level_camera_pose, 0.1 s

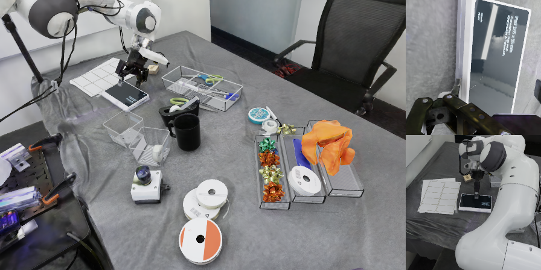R -351 573 937, -39 79 -47, -50 -61 -61, 88. Camera 611, -4 68 74, 100 6 0
R412643484461579453450439439088

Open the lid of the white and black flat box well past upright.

R409636481457576451451435442088
